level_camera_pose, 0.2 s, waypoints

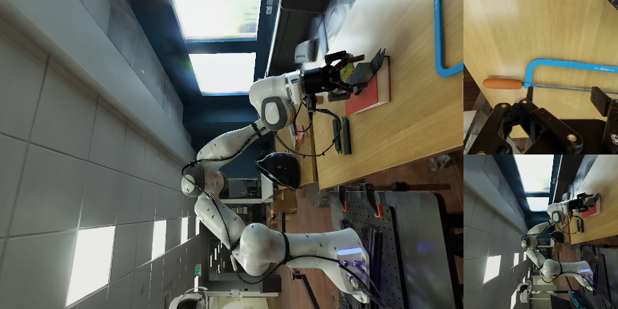R 564 356 -408, -39 92 5, -11 0 -99, 79. Camera 516, 96 -4 -28, 4 100 0
R641589148461592505489500401079

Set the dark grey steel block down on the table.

R651587145470595503494502400086
